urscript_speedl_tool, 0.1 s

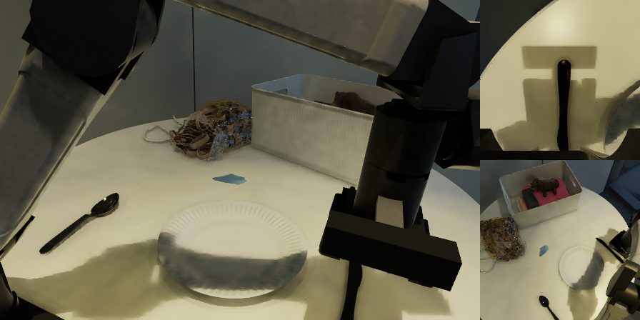R 167 273 314, -1 100 -2, -92 0 39, 50. Camera 342, 2 43 90, 100 -4 0

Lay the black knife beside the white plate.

speedl(in_tool([0.001, 0.006, 0.013, -0.03, 0.01, 0.00]), a=5)
rq_move(84)
